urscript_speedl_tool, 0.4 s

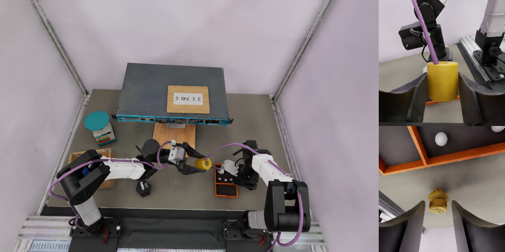R 298 924 328, 0 100 -1, 27 1 96, 44. L 71 740 337, 97 -13 -19, -17 17 -97, 46. Camera 964, 2 82 57, 100 -3 0

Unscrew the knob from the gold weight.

speedl(in_tool([-0.001, 0.001, -0.061, -0.25, 0.08, 0.00]), a=5) # right
rq_move(128) # right
speedl(in_tool([-0.001, 0.000, 0.000, 0.00, 0.00, 0.00]), a=5) # left
rq_move(255) # left
